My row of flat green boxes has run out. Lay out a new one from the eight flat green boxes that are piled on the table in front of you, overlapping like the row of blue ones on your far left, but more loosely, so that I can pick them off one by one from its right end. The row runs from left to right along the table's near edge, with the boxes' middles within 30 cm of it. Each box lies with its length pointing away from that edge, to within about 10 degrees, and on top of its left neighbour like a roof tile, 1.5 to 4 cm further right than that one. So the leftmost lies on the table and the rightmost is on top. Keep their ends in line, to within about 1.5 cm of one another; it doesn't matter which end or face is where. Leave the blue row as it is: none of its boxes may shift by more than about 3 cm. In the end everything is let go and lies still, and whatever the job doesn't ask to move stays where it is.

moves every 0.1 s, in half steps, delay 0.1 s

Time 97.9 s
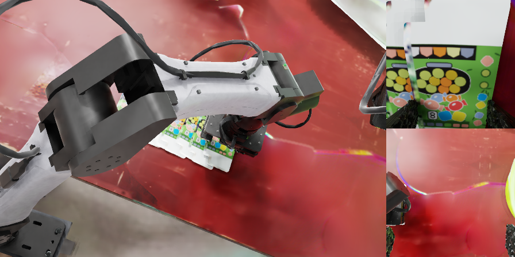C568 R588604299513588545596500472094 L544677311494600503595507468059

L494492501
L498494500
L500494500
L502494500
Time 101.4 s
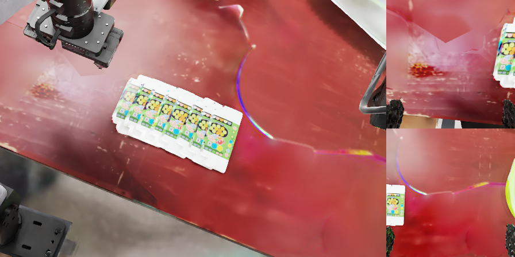C568 R588604299513588545596500472094 L478648336494600505594507467084

L486508493
L486508493
L486508493
L490508492
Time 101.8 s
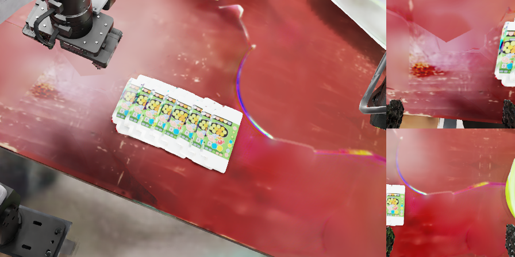C568 R588604299513588545596500472094 L477648336494600504594507467084

L494506493
L499504496
hold
hold
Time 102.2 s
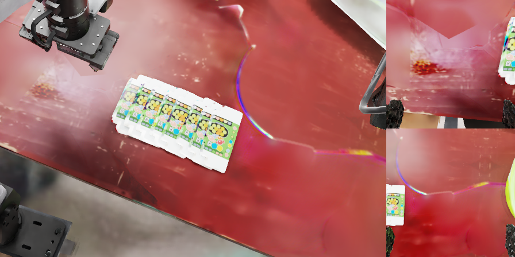C568 R588604299513588545596500472094 L476649335493600503594507467084

hold
hold
hold
hold
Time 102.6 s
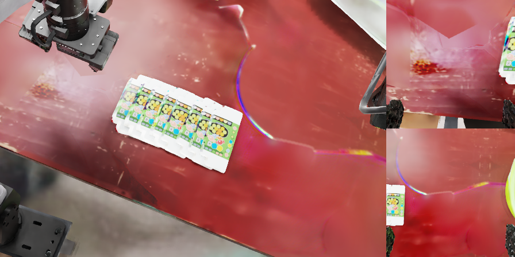C568 R588604299513588545596500472094 L476649335493600503594507467084

hold
hold
hold
hold
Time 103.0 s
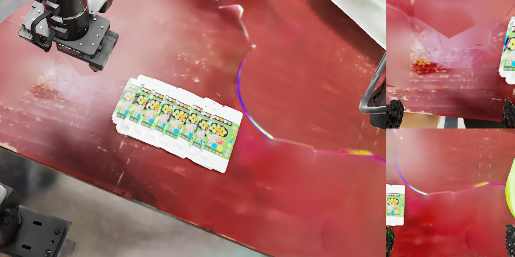C568 R588604299513588545596500472094 L476649335493600503594507467084

hold
hold
hold
hold
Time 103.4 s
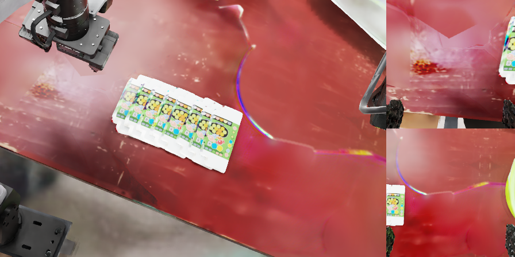C568 R588604299513588545596500472094 L476649335493600503594507467084

done
